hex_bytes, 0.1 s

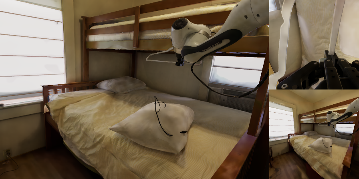R 308 34 1027, 33 54 77, -43 82 -39, 7. Camera 538, 1 21 98, 100 -6 0

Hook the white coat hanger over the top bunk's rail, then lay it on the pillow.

8198808307A2809824FFF
